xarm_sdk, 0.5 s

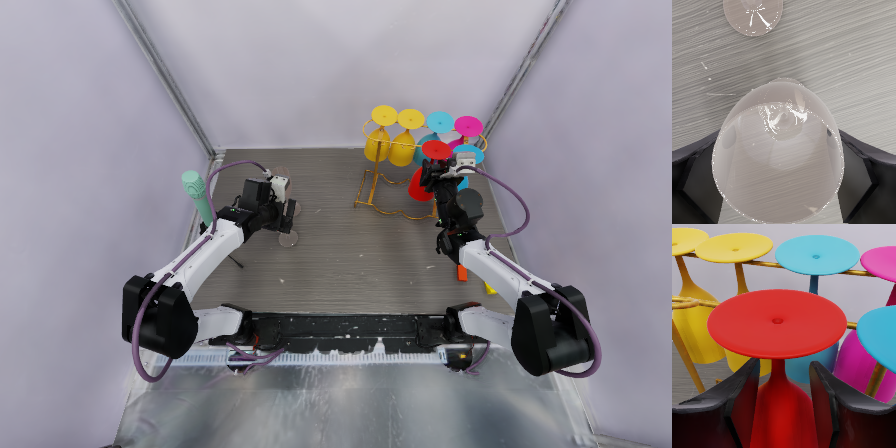R 398 -243 294, 98 6 20, 6 -100 0, 39. L 314 208 133, 61 -19 -77, -30 -95 0, 67. Camera -112 13 855, 49 2 -87, 0 -100 -3
right.set_servo_cartesian([398.3, -242.8, 293.8, 1.1, -78.7, -177.8])
right.set_gripper_position(380)
left.set_servo_cartesian([314.4, 207.8, 132.7, -179.9, -39.5, -17.4])
left.set_gripper_position(659)

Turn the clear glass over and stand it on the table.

right.set_servo_cartesian([398.7, -240.2, 301.3, 1.4, -77.2, -177.2])
right.set_gripper_position(384)
left.set_servo_cartesian([312.3, 209.2, 130.8, -180.5, -38.9, -16.6])
left.set_gripper_position(259)
